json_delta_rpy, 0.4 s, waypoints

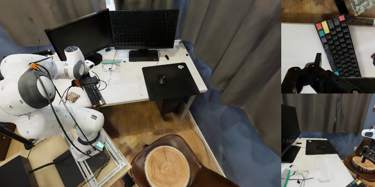R 162 285 194, 1 -1 -100, -88 48 -2, 88. Camera 26 -446 1039, 37 44 -81, 77 -64 0

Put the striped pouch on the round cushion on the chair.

{"arm": {"position": {"x": -75.3, "y": 111.6, "z": -62.2}, "rotation": {"roll": 0.6, "pitch": 0.6, "yaw": 31.6}}}
